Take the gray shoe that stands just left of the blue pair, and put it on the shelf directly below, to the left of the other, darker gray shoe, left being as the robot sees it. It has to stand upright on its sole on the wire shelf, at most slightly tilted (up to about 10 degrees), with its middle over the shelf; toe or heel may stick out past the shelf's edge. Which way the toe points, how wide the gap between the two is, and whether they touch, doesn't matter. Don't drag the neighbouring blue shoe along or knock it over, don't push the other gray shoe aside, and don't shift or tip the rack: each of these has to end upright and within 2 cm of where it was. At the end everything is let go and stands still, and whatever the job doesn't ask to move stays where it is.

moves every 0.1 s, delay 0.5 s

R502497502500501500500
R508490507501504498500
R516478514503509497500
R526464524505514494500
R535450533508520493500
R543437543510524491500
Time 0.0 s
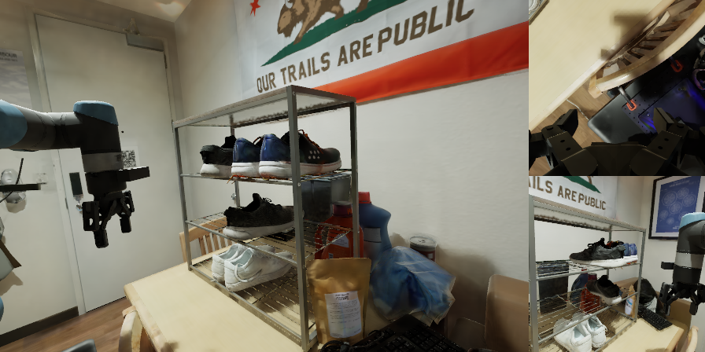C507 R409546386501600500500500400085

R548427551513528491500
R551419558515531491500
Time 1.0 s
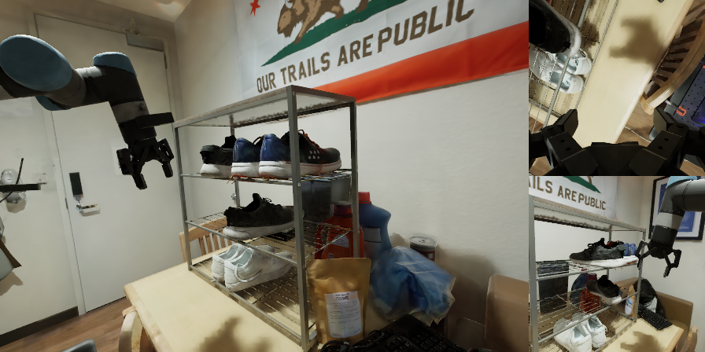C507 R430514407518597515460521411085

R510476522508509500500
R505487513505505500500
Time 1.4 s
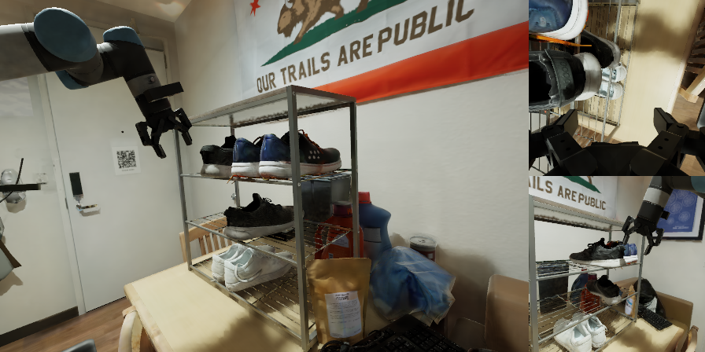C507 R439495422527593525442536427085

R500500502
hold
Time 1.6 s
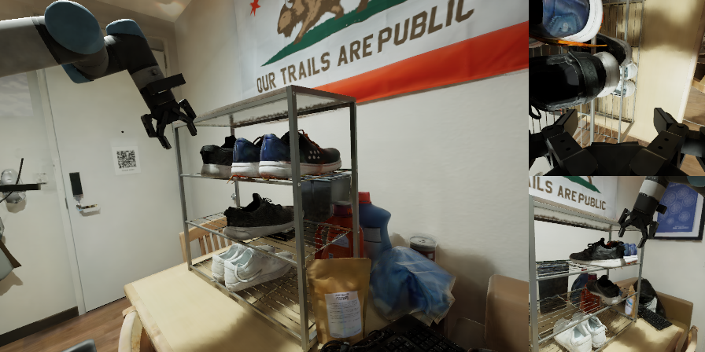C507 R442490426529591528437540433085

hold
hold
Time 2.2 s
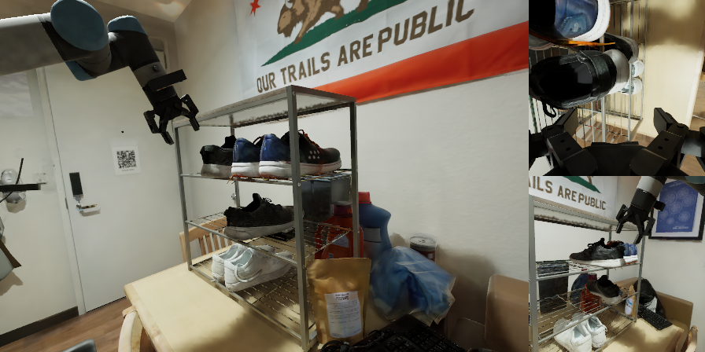C507 R443487428530591529435542437085

R517504498500490500464
R517504498500490500490
R519505497500489500472
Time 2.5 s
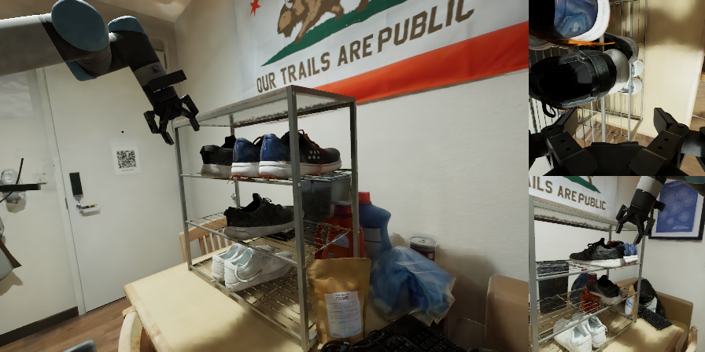C507 R443487429530591529435542437085

R520505497500488500487
R521506497500487500500
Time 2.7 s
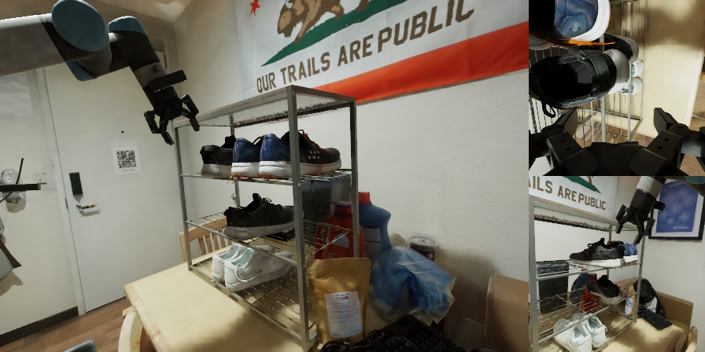C507 R443488429530591529435542436085

R519505497500488501500
R519505497501488501500
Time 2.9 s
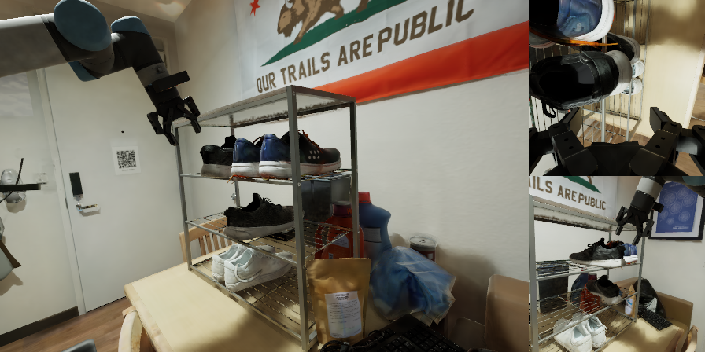C507 R445488428529591531438542434069

R520505497501488501500
R520505497501488500500
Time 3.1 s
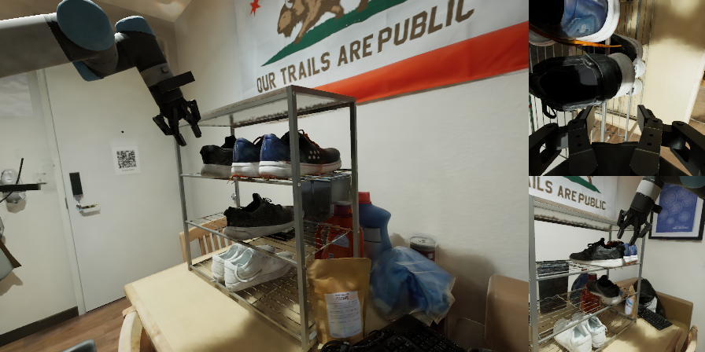C507 R447489428528591532441542431049

R519504497500489500500
R515507499499492500500
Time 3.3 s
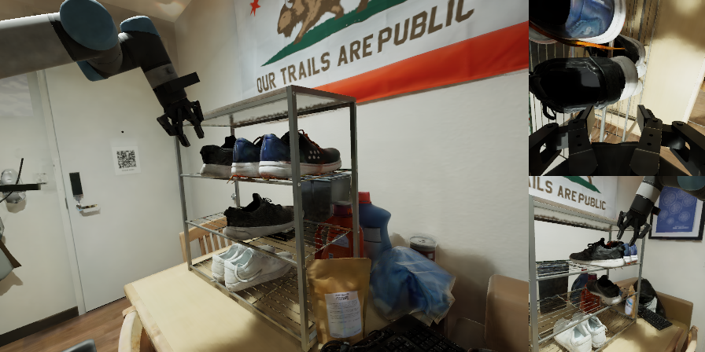C507 R449489428526591533445542428049

R510510500499495501500
R507512501498497501500
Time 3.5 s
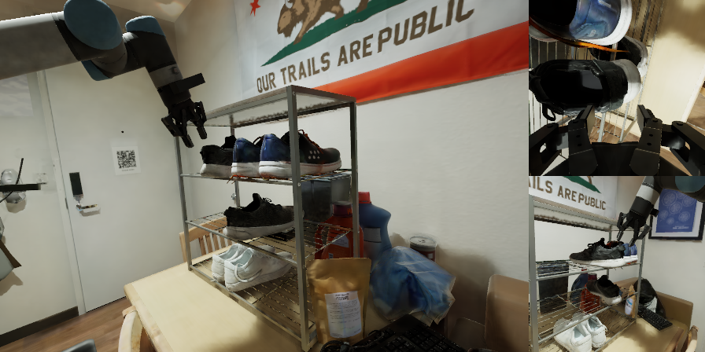C507 R451490428524591534448542425049

R504513502
R503513502
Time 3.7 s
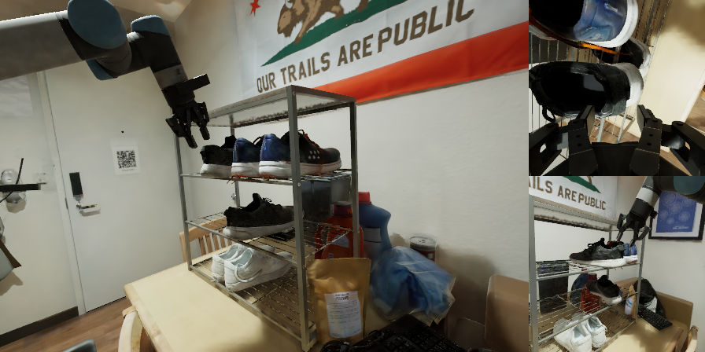C507 R454491427522591536452542423049

R502513502498499501500
R502512502
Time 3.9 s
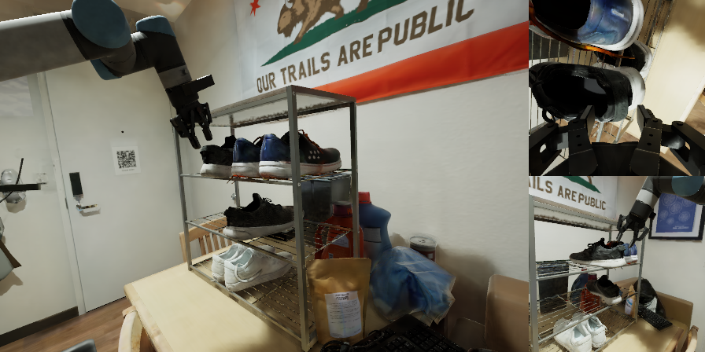C507 R455491427521591537454542422049

R501510502
R501510501
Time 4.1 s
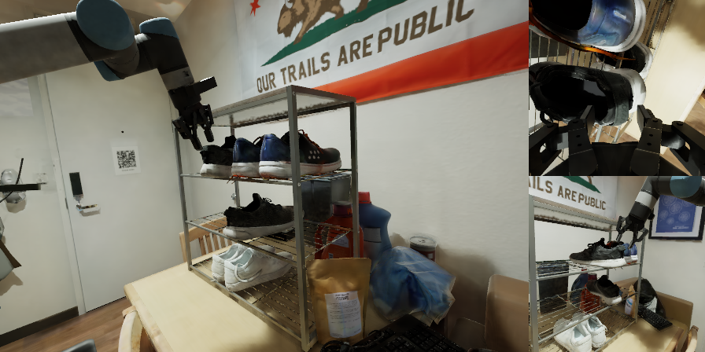C507 R457493427520591536456541420049

R501509501499500501500
R501509501
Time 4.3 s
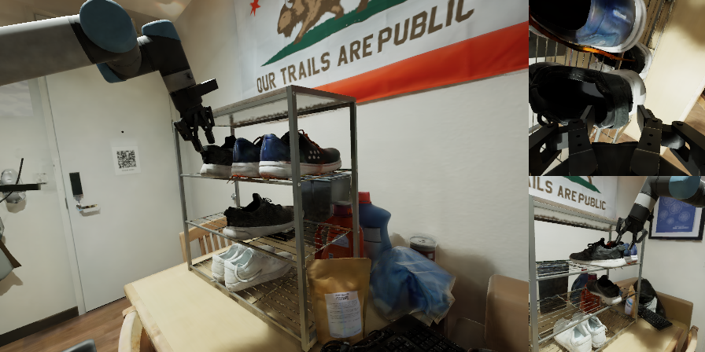C507 R457494428520591536456541420049

R501509501498500501500
R501508501
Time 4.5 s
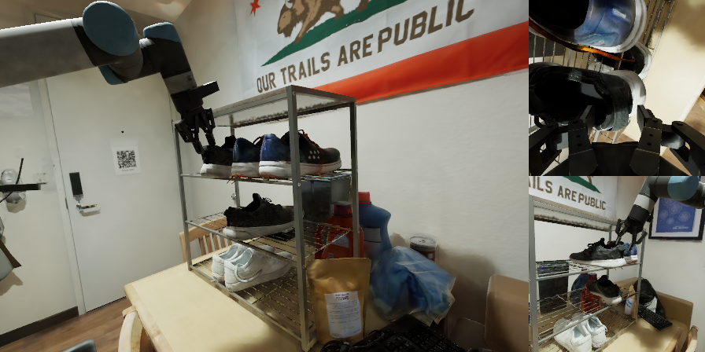C507 R457495428519592535456540420049

R501508501
R500507501
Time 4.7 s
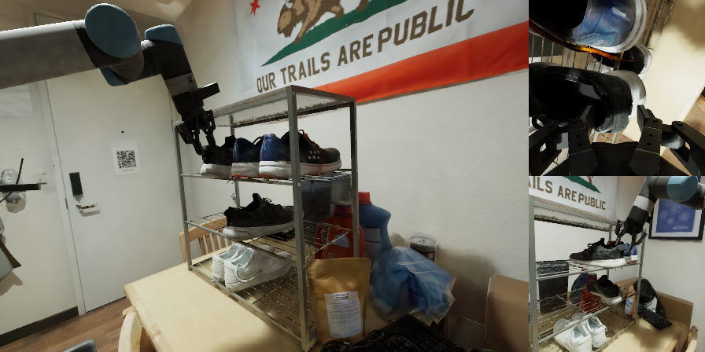C507 R457496428519592535456540419049

R500507501
R500507501499500501500
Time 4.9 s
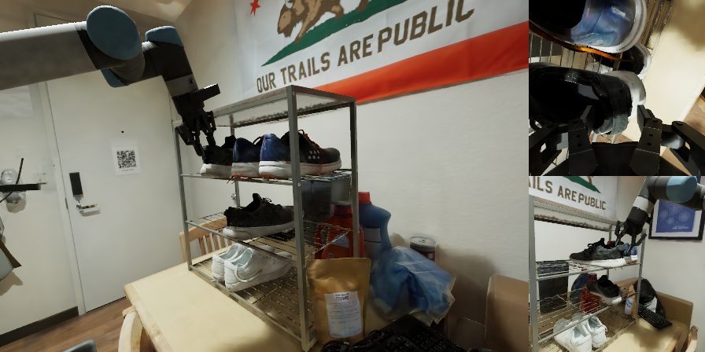C507 R457497428519592534456539419049

R500507501
R500506500
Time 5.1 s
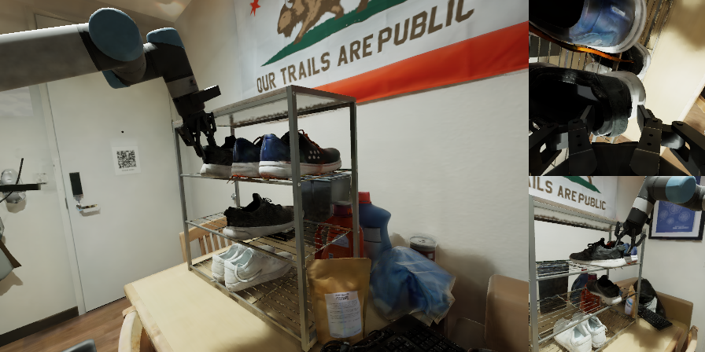C507 R458498428519592534456539419049

R500506500
R500506500
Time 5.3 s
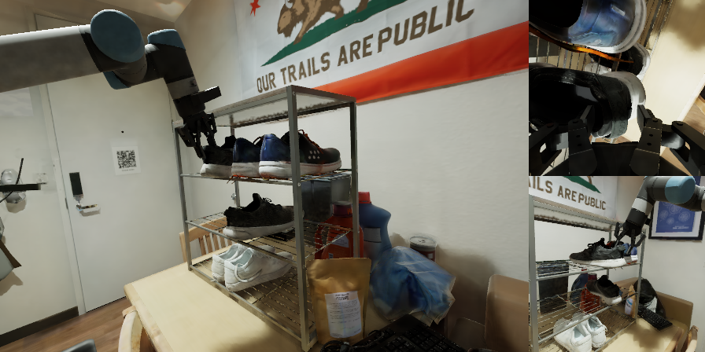C507 R458498428518592533456538419049

R500506500499500501500
R501506501
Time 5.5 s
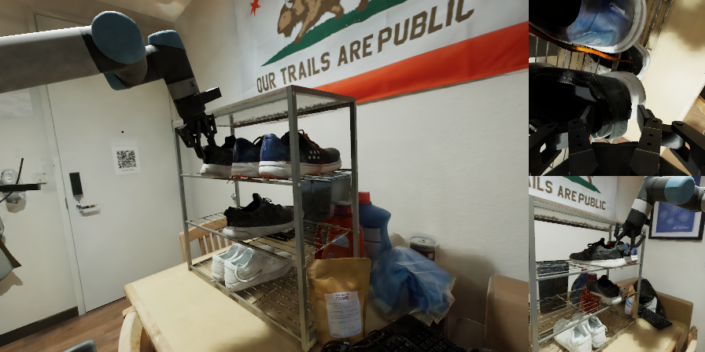C507 R458499429518593533456538419049

R501507501
R500506501
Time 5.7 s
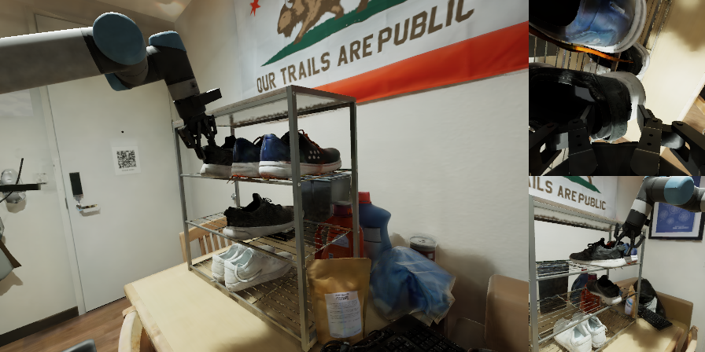C507 R458499429518593533456538418049

R500505500
R500504500
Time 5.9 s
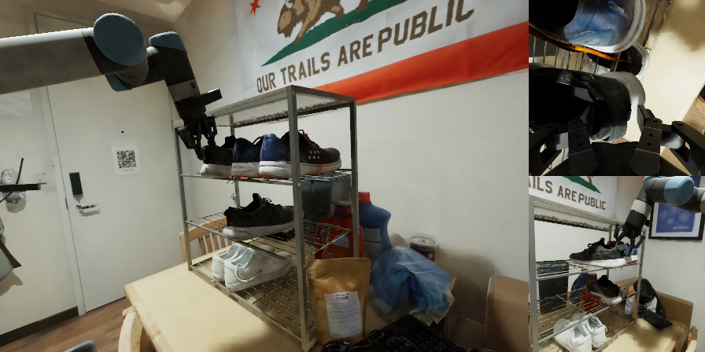C507 R458500429518593533456537418049

R500503500
R500502500
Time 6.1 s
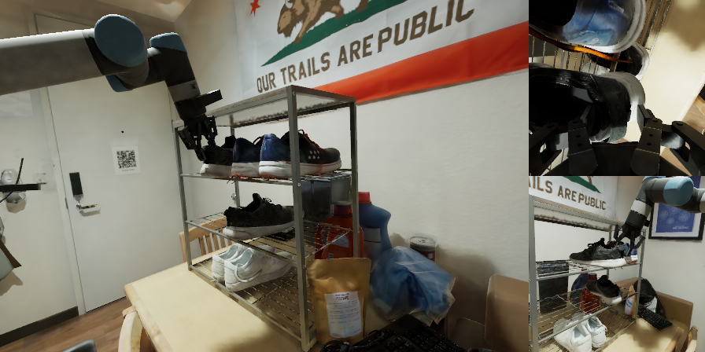C507 R458500429518593532456537418049

hold
hold
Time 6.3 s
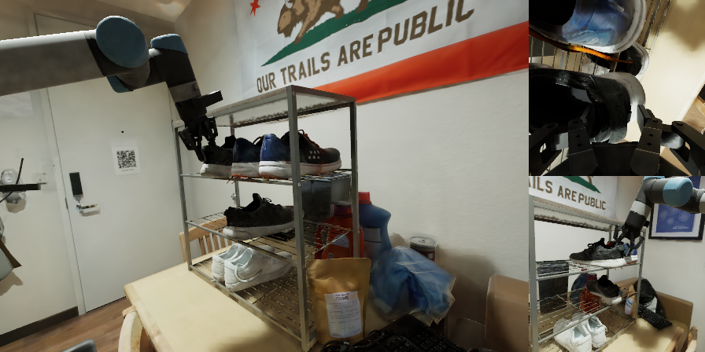C507 R458501429518593532456537418049

hold
hold
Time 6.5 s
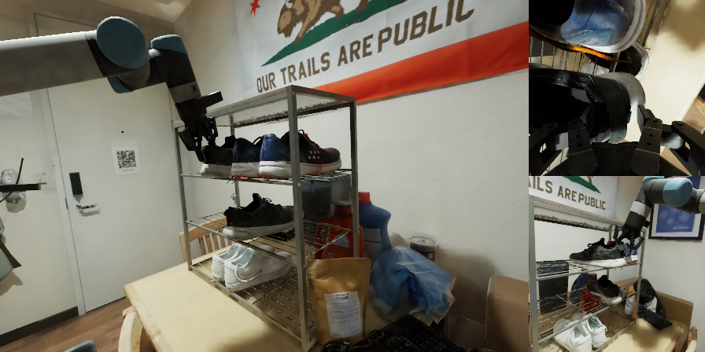C507 R458501429517593532456536418049

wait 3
R500500499499500501460
R500500499499500501460
R498494497498500501460
R496489495498500501490
R497489496498500501460
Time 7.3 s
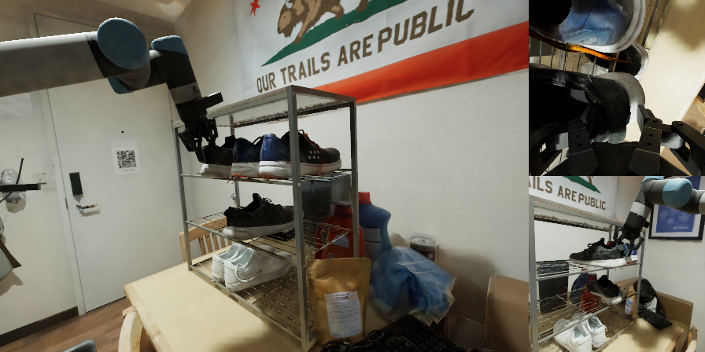C507 R458502429517593532455536418049

R497490497498500501475
R499493498499500500485
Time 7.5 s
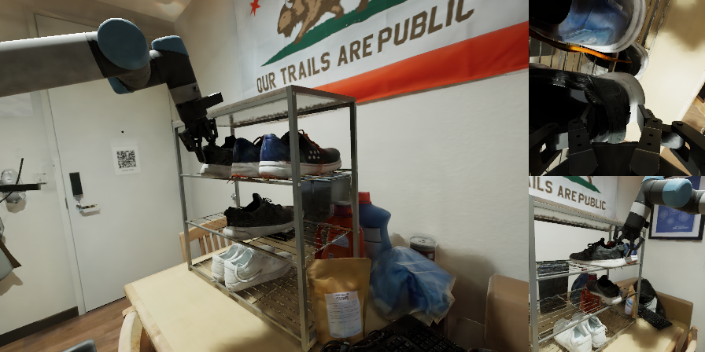C507 R458502429517593532455536418049

R499495499500500500485
R500496500500500499485
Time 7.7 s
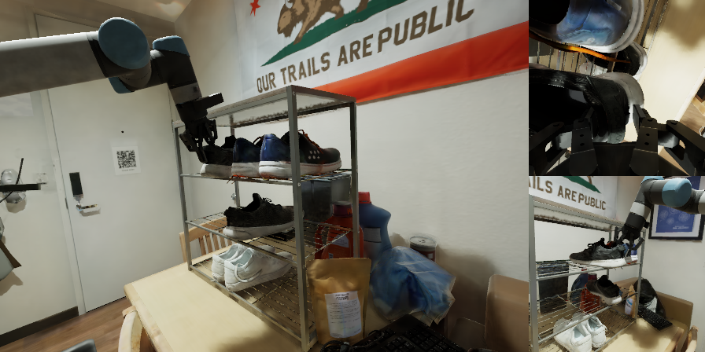C507 R458502429516594531455535418040

R500497500
R500497500
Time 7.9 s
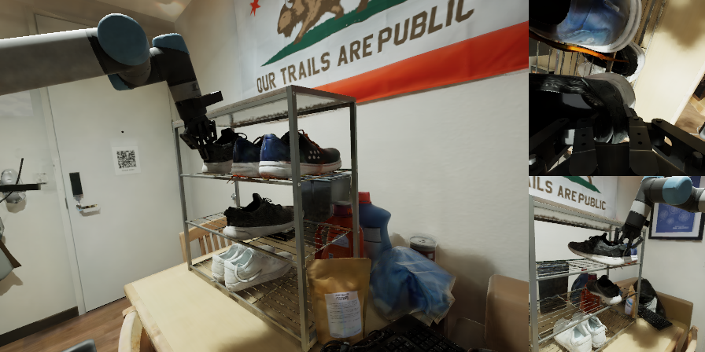C507 R457501428516594530455534418015

R500497501
R500497501
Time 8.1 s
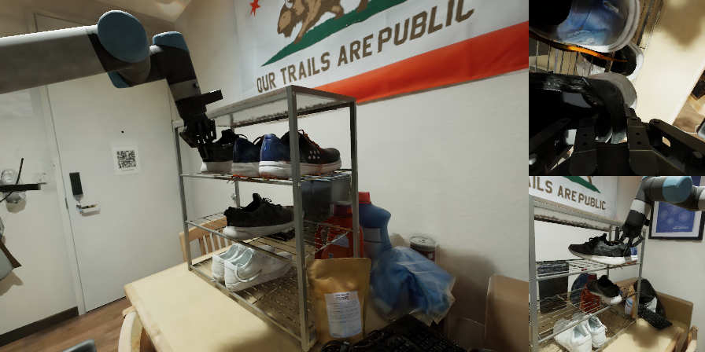C507 R457500428515594529454533417015

R500498500
hold
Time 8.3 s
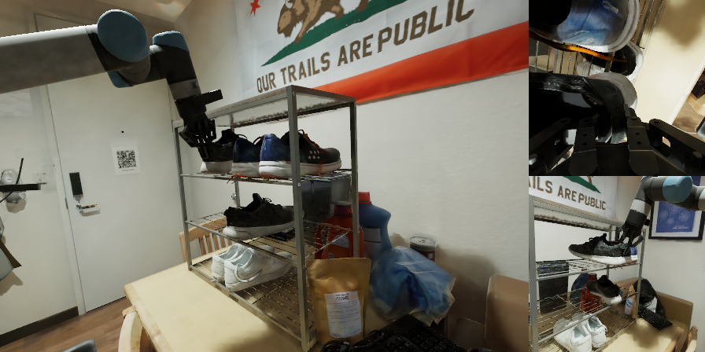C507 R457500428515594529455533417015

hold
hold
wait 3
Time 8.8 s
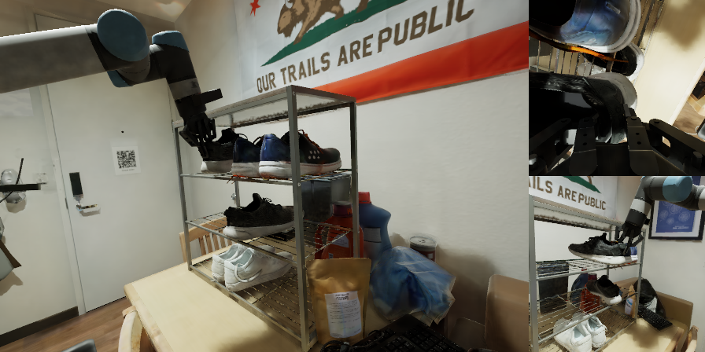C507 R457499428516594529455533417015

hold
R493500500500501501490
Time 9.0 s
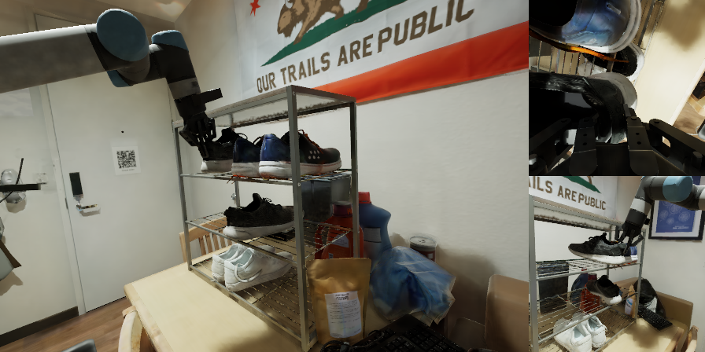C507 R457499428516594529455534417015

R474498500499503502490
R446496499498507503490
R414495496497511504490
R386495490496515504490
R364498481496518504490
R390500482497515503490
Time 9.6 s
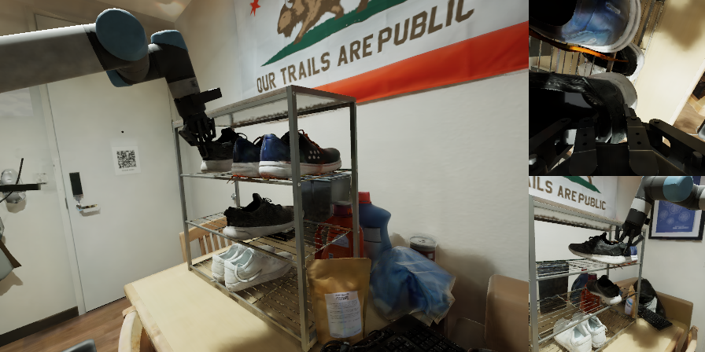C507 R457499428516594530455534417015

R385505473497517502490
R385510465497517502490
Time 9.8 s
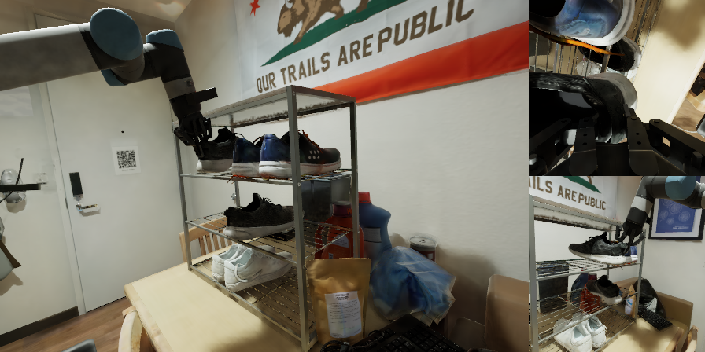C507 R452498428516595529452533418015

R382514457497519501490
R387518452497518501490
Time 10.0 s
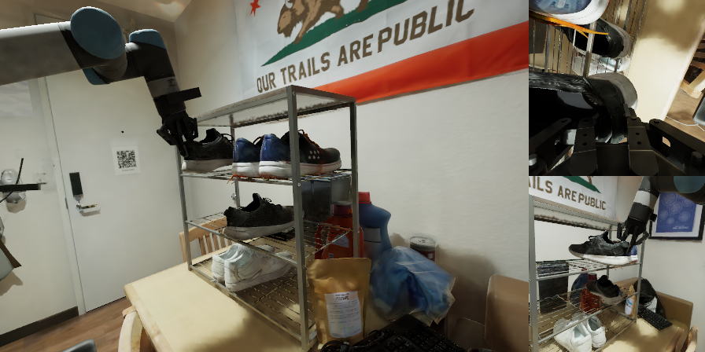C507 R443498428516595527449531420015

R403519453498517500490
R428517462498513500490
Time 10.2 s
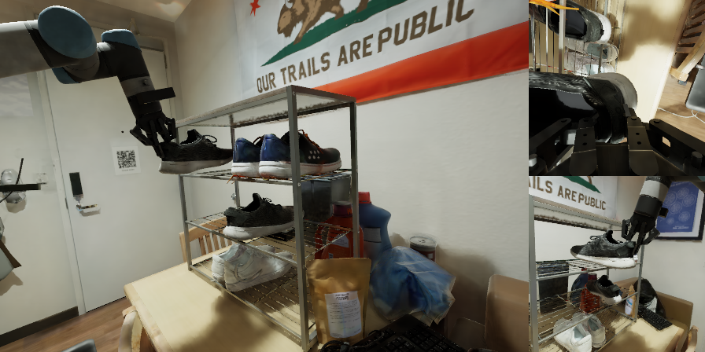C507 R424497425516596524441529424015

R453512474499508500490
R473508484499505500490
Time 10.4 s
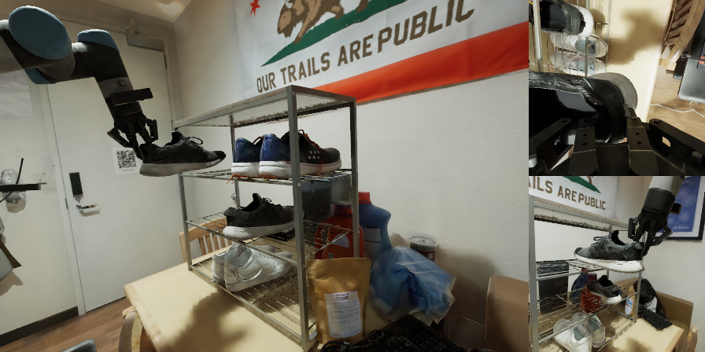C507 R414498423517596522437528427015

R486505492
R494503496
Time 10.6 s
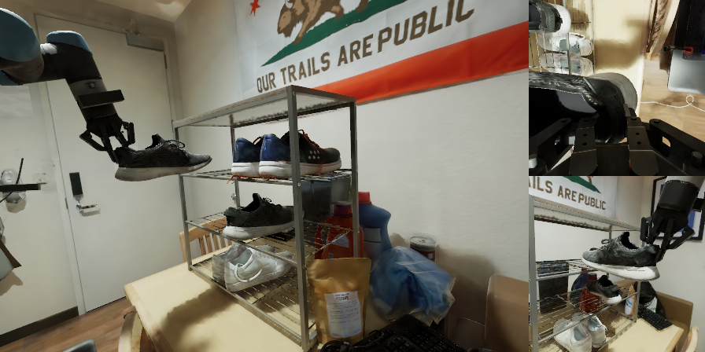C507 R396500416518596519430526433015

R497502498
hold
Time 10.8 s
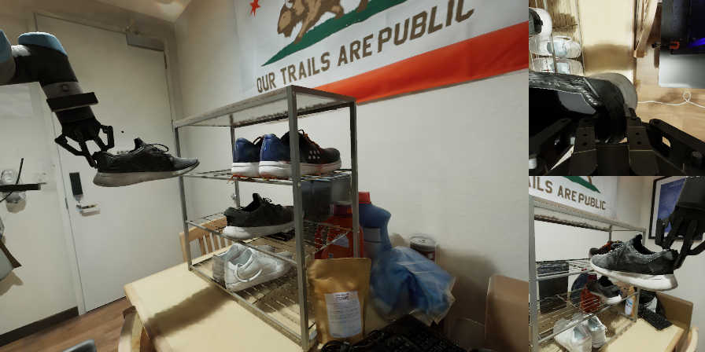C507 R386502411520597517426526438015

hold
hold
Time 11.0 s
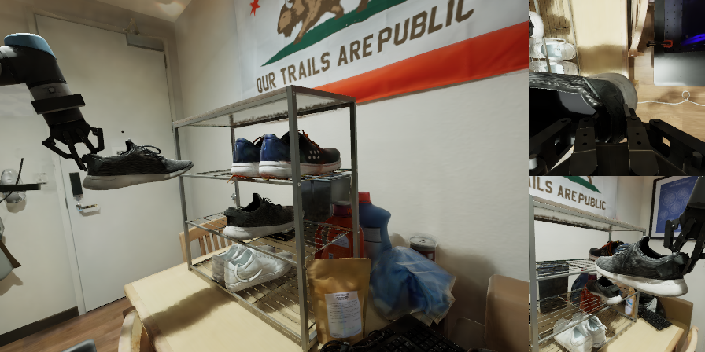C507 R382503409520597517425526439015

hold
hold
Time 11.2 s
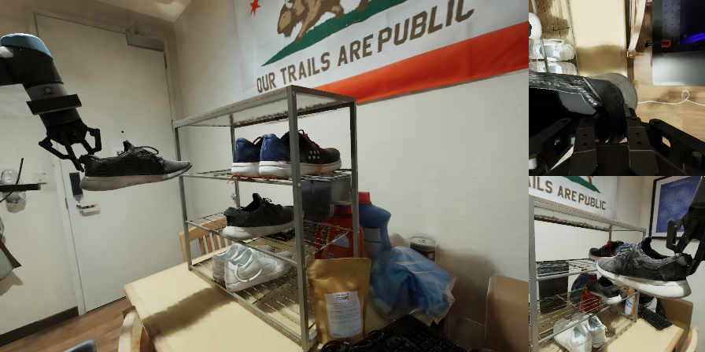C507 R381503409520597516425526440015

R503509503
R507534507
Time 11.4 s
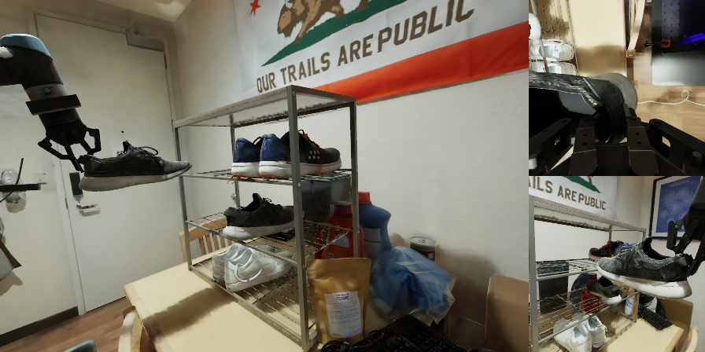C507 R381503408520597516424526440015

R512568511
R513602513
R510625510
R506603506
R501600501
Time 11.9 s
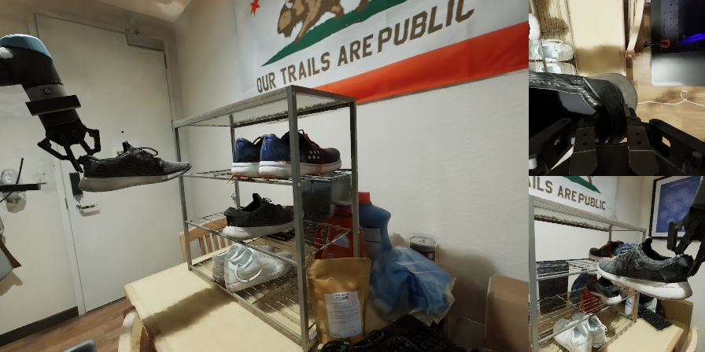C507 R381504408520597516424526440015

R499578498
R498555498
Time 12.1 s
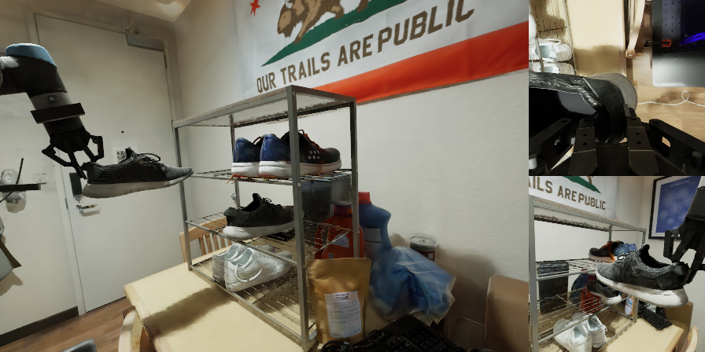C507 R382511410520597516424525440015

R499534498
R499518499
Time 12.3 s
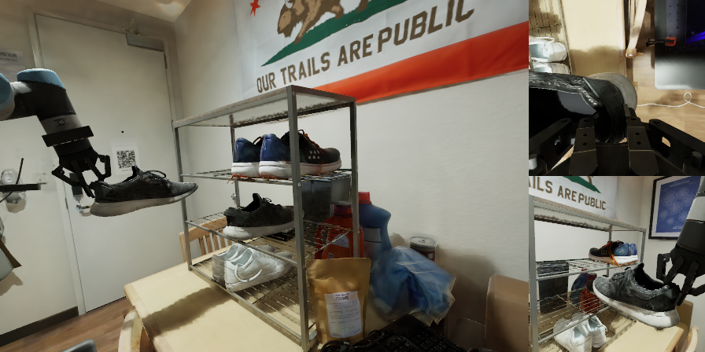C507 R384521411520597516424525440015

R500508500
R500503500
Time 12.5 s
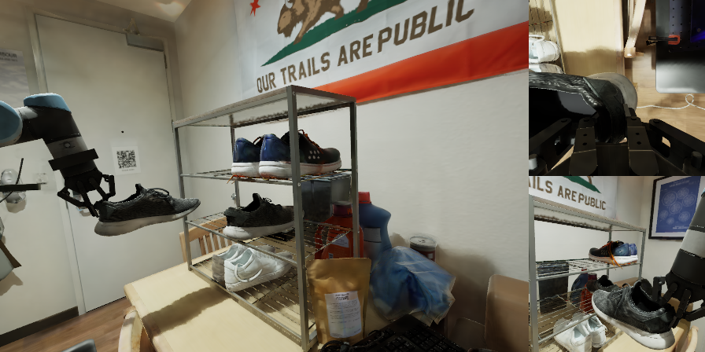C507 R384537412520597516424525440015

hold
hold
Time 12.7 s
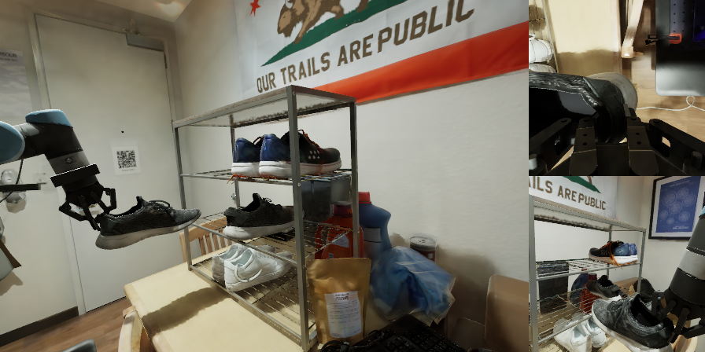C507 R384545411520597516424525440015

hold
hold
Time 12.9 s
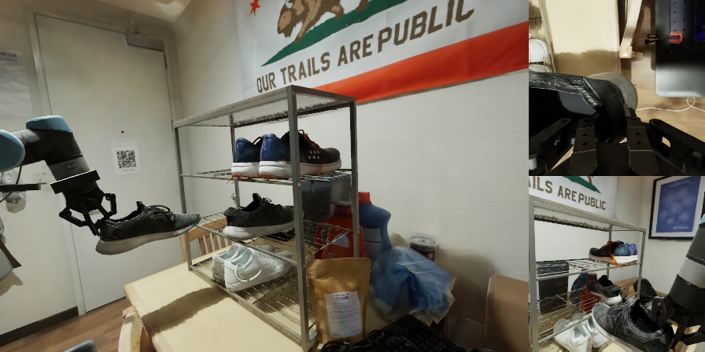C507 R384547411520597516424525440015

hold
hold
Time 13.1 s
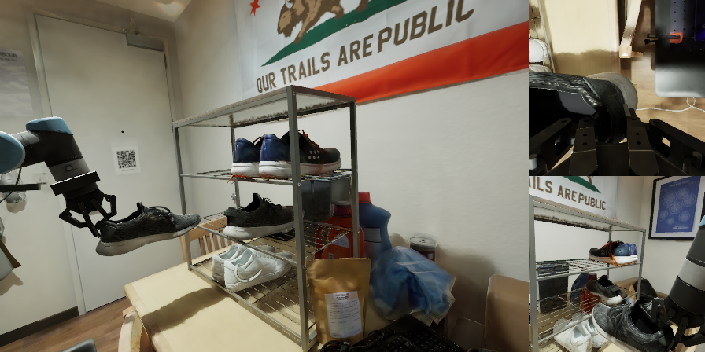C507 R384548411520597516424525440015

hold
R505498504
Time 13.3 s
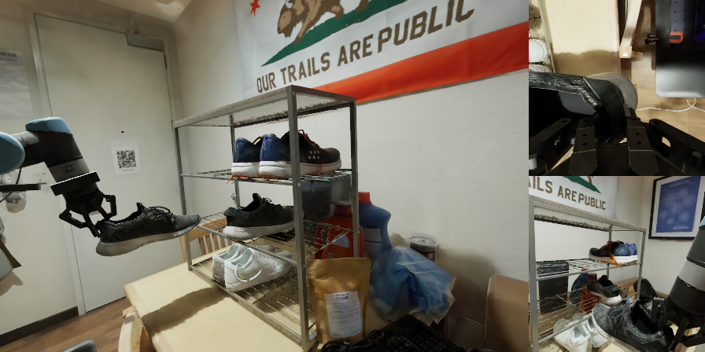C507 R384548411520597516424526440015

R518493516
R537488533
R559485553
R580486570
R596492583
R578496568
R583504571499500501490
